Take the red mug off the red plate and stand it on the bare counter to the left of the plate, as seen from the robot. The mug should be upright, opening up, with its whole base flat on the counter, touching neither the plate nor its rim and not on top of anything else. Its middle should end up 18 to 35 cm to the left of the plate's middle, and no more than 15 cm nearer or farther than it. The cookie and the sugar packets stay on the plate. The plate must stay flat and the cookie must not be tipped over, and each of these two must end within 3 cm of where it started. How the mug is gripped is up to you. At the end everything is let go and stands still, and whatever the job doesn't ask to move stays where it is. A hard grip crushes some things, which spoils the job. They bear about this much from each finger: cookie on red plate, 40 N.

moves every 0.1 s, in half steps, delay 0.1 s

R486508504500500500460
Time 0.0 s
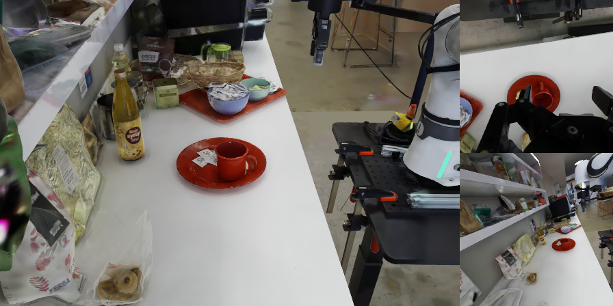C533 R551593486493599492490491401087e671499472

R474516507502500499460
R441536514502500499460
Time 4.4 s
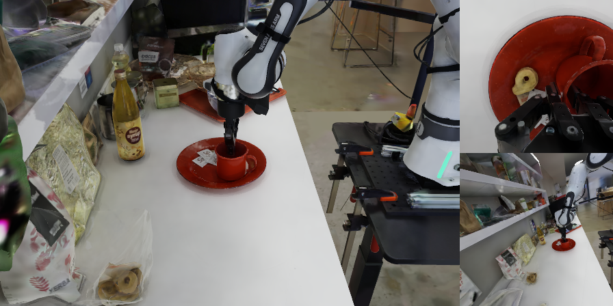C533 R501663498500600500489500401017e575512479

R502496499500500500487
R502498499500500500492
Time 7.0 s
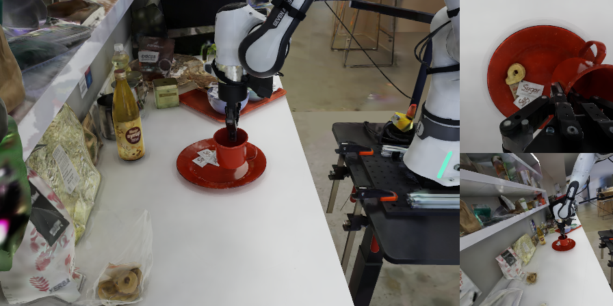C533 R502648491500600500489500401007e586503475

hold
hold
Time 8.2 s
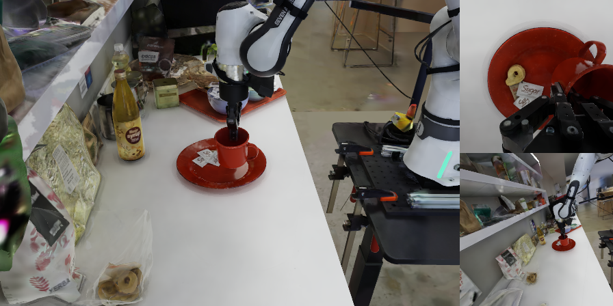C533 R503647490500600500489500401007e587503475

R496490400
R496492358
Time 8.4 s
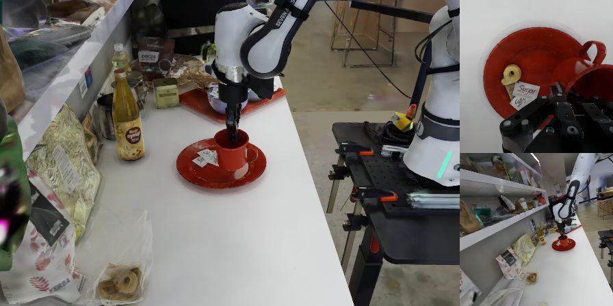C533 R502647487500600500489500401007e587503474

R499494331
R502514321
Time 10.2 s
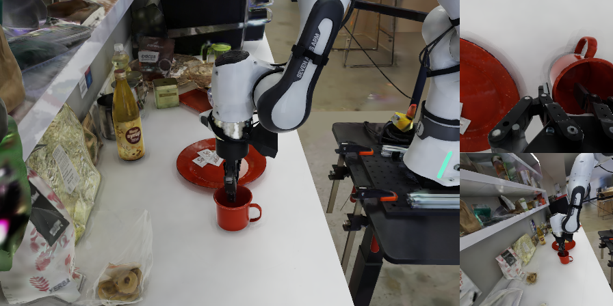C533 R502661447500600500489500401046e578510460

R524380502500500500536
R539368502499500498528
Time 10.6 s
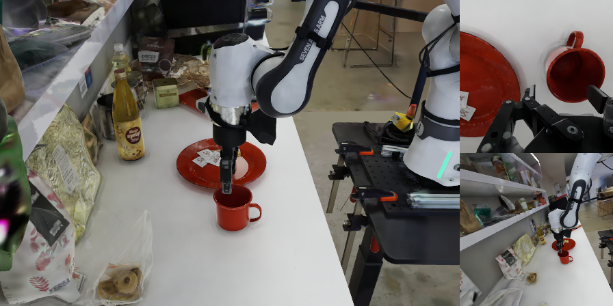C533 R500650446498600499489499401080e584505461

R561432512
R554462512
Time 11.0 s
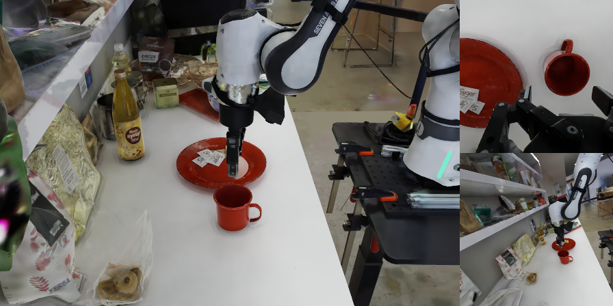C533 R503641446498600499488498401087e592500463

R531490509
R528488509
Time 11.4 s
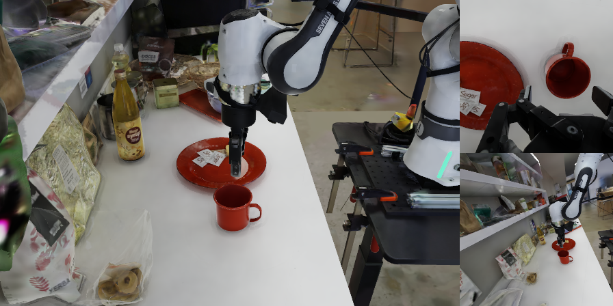C533 R505641446499600499488499401087e593499463

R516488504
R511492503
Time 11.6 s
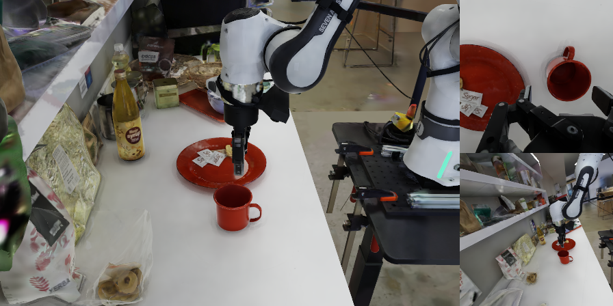C533 R507640447500600500489500401087e594499464

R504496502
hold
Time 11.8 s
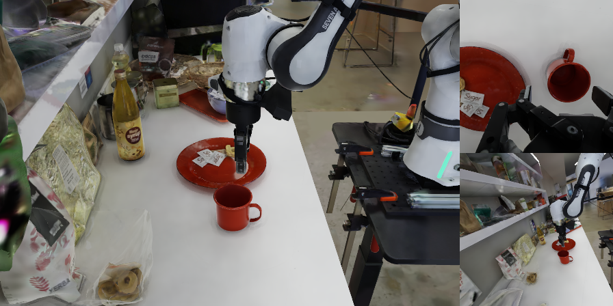C533 R508639447500600500489500401087e596498464

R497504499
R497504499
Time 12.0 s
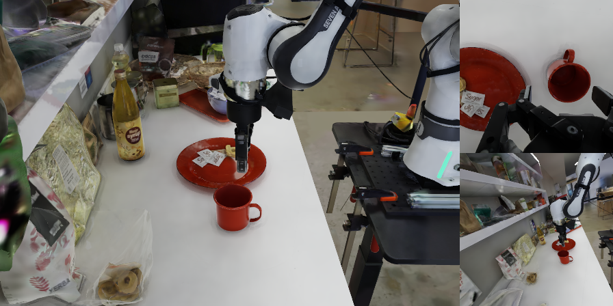C533 R508639447500600500489500401087e596498464

R497504499
R497504499
R497504499
R496504500
R497504499
R497504499
R497504499
R496504500
R495504499
R495502499
R495502499
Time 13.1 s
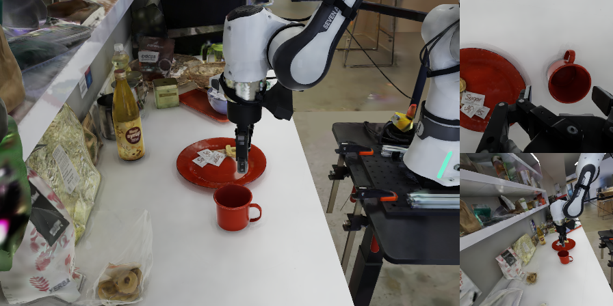C533 R508639447501600500489500401087e596498464

R495500499
R495500499
R495500499
R495500499
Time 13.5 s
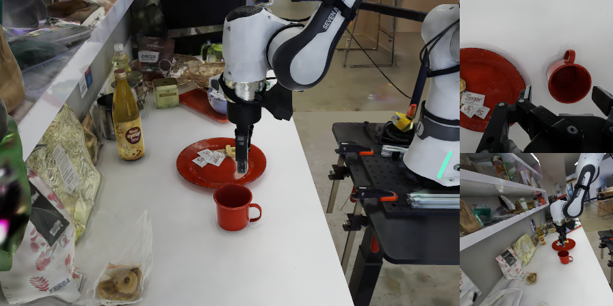C533 R508639447501600500489500401087e596498464

hold
hold
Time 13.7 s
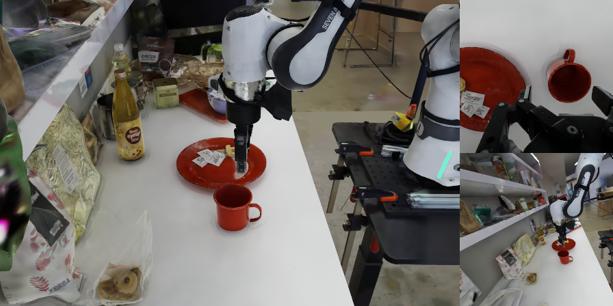C533 R508639447501600500489500401087e596498464

done
